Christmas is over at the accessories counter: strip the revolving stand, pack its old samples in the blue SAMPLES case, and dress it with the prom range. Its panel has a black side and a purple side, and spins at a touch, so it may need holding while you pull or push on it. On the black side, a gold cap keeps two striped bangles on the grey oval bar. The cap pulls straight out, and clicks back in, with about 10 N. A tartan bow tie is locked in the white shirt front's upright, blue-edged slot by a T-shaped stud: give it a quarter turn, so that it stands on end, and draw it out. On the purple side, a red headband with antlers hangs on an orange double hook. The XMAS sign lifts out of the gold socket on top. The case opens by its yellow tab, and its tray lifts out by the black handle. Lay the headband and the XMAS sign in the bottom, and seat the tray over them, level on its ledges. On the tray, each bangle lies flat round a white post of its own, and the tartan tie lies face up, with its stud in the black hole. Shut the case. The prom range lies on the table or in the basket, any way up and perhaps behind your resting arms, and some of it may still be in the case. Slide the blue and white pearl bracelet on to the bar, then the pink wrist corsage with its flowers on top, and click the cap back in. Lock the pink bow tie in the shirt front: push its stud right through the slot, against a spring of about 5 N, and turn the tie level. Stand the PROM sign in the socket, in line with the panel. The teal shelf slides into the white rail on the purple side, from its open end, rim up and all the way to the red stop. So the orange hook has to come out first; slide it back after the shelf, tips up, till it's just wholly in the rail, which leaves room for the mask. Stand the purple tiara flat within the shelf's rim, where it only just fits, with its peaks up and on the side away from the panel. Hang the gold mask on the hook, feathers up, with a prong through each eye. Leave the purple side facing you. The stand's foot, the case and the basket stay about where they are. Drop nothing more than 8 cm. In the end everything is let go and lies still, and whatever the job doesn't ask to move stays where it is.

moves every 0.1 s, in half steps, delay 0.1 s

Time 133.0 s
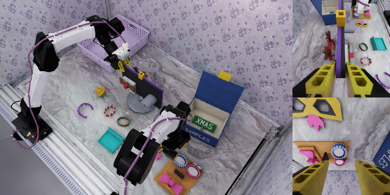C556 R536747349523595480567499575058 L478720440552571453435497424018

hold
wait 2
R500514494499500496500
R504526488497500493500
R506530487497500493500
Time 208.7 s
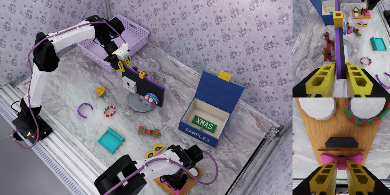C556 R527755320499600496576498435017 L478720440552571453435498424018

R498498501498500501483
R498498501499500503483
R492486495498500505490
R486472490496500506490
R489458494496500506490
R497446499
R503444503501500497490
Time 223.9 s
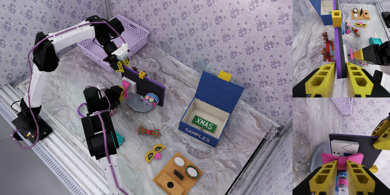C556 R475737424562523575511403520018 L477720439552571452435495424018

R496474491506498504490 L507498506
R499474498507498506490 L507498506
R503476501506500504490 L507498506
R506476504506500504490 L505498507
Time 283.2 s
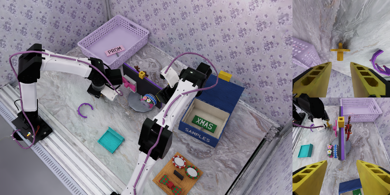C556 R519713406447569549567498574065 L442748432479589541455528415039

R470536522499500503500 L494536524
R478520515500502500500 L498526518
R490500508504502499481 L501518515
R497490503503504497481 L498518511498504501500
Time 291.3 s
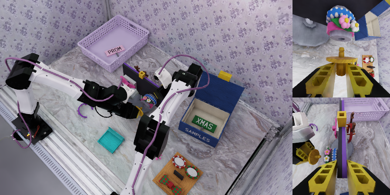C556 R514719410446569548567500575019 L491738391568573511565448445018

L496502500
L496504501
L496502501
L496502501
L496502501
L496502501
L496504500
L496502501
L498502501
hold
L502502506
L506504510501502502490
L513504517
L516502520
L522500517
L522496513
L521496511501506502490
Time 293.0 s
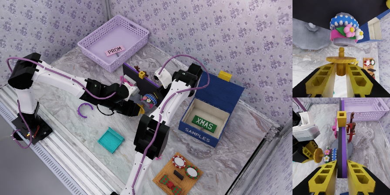C556 R514719410446569548567500575019 L493738394567573512566448446018

L519498512501506502490
L514500510
R499498496 L512498510
R498500494 L512498510
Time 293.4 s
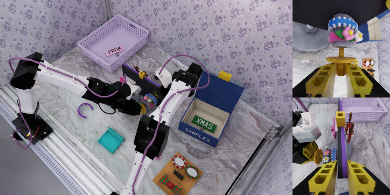C556 R515719411447569549567499574019 L494738395567574510566448446018

R498500494 L511498511
R498500494 L511498511
R497498497 L511496511
R499500496 L510496509
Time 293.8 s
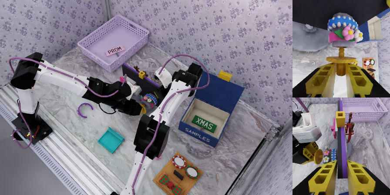C556 R515719411447569549567499574019 L494739395566574509566448445018

R498500494 L510496509
R498500494 L509494512
R496498495 L508494510
R496498495 L506494510
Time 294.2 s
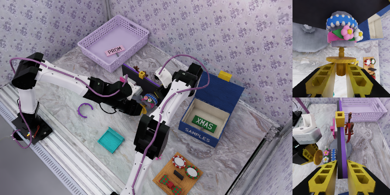C556 R515720411447569549567498574019 L495739394566575509565449444018

R495498493 L506494510
R495500493 L506494510
R495498493 L506494510
R495500493 L506494510
R495500493 L499492496500490496490
R496500495 L492492484500484496490
R496500495 L488494475500484496490
R496498495 L485494465500488496490
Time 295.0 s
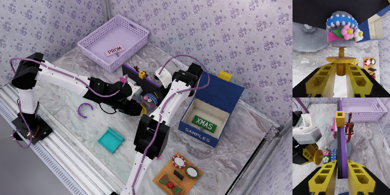C556 R515720411447569549567499574019 L495739394566575510566449445018

L490494478500492496490
R501494504 L495496491499492496490
R504494505 L497496497499494496490
R505494507 L499496496499494496490
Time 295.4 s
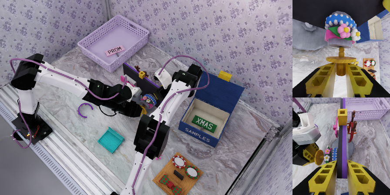C556 R514720409446569547567502574019 L495739393566574513567449446018

R505494507 L499494496499494496490
R503494507 L499494496499494496490
R502494506 L499494496499494496490
R504494505 L499494496499494496490
R502494506 L499494496499494496490
R502494506 L499494496499494496490
R502494506 L499496496
R502494506 L499496498
R504494505 L499496498
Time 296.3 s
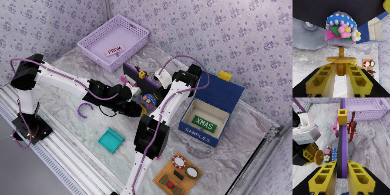C556 R514720409446569547567502574019 L495738393566574513568448448018

R504494505 L497498497
R501494504 L496500495
R501496504 L495502491
R501496504 L495502491497506503490
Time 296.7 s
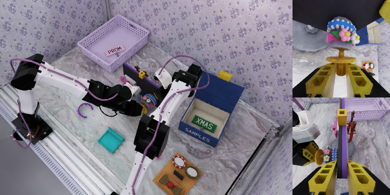C556 R514720410446569547567501574019 L495738394567572516569448449018

R501494504 L495502491497506503490
R501496504 L495502491497506503490
R501496502 L494502490497506503490
R501496502 L495502491497506503490
R501496502 L495502491
R501496502 L494502496
L494500496
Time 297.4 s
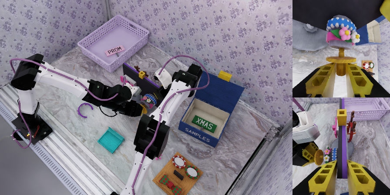C556 R514720410446569548567501574019 L495738394567573515568447449018

L495500498
L496498500
L497500503
hold
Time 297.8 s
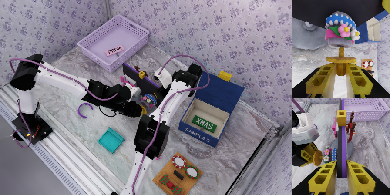C556 R514720410446569548567500574019 L495738393567573513568447449018

hold
hold
hold
L497500503500504500490
L491500505500512500490
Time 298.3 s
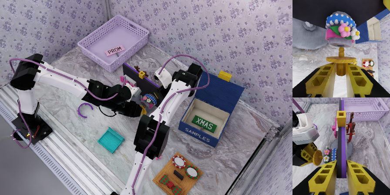C556 R514720410446569548567500574019 L495738393566574513568448448018

L493498505500510500490
L500494506499506498490
L507494506
L506496504
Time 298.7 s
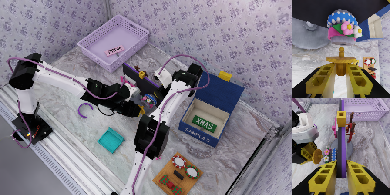C556 R514720410446569548567500574019 L493739393566574511566449445018

L506494504
L507496506
L507496506
L506496504
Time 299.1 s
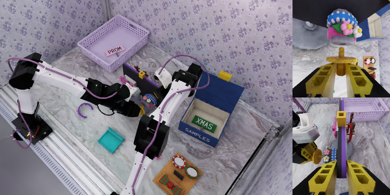C556 R514720410446569548567500574019 L493739393566574510566449445018

L507494502
L506496500
L506496498
L506496500
L504496500
L504496499
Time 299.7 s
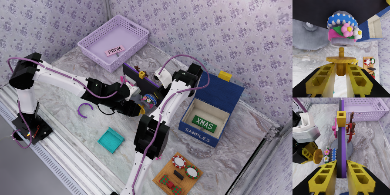C556 R514720410446569548567500574019 L493738394566574510566448445018

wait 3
L506500504
L510498509
L514498514
L520496518
L518498513
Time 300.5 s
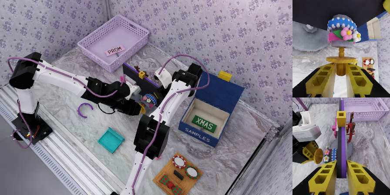C556 R514720410446569548567500574019 L494737394567573509565447445018

L513504512
L511506513
L511506513
L511506513
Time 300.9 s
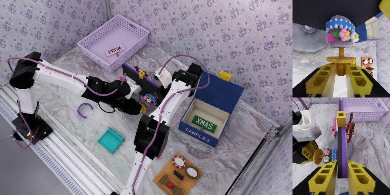C556 R514719410446569548567500574019 L494737394567573508564447445018

L511506513
L511506511
L508504510
L503502507
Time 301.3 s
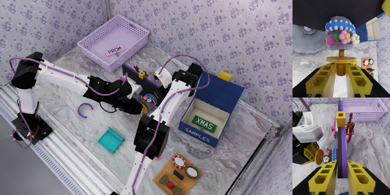C556 R514719410446569549567499574019 L496738395567574508565447445018

hold
hold
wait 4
R496502495 L509498514
R496500495497500503500 L518496525503498497490
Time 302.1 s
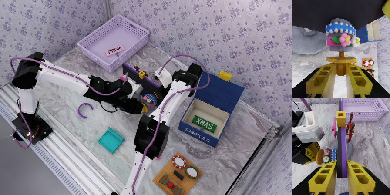C556 R514719410446569549567499574019 L496738396567574509565448445018

R490502491495498504500 L520488535504494494490
R485500489494498507500 L516482543506490493490
R479500484491498510500 L519474555509486490490
R474502482489496511500 L521468567510482488490
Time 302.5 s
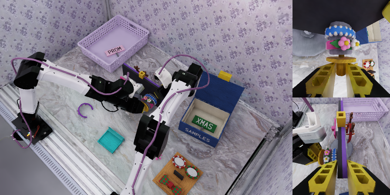C556 R514719410446569548567500575019 L497738397567574510565448444018

R469502480488496513500 L522460575513478484490
R464502477488496513500 L523454583514474482490
R461502476486494514500 L525450593516472479490
R456502474485494516500 L527446603517470478490
R459502477486494514500 L527448599516470479490
R460504479488494513500 L525452593514472482490
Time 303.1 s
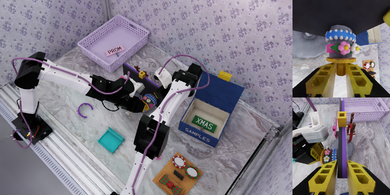C556 R514719410446569548567500575019 L498738398567574511565449444018

R470502484489496511500 L519460572510478486490
R480502486492498507500 L515470550505486490490
R488502490493498505500 L510480532502490493490
R498502494497500503500 L504488516499496496490
R503502497498500501500 L503494501495500498490
R507502497500502500500 L499502487494504500490
R507502497 L500502489494504500490
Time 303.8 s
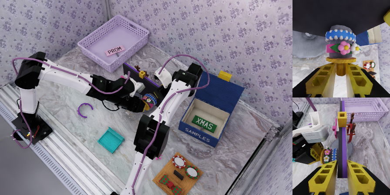C556 R514719410446569548567500575019 L498738398567574511565449444018

R506504498 L498500490494504500490
R504504499 L498500490494504500490
R504504499 L498500490494504500490
R506504498 L498500490494504500490
R506504498 L498500490494504500490
R504504499 L498500490494504500490
R502504499 L498500490494504500490
R502504499 L499500492
R502504499 L500500494
R502504499 L499500492
L500502494
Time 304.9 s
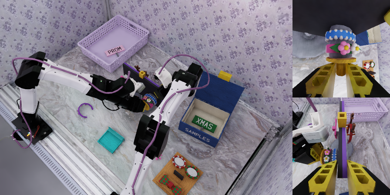C556 R514719410446569549567499575019 L498738398567574510565448444018

L498500494
L498502494
L498500494
R499502498 L499500498500500500490
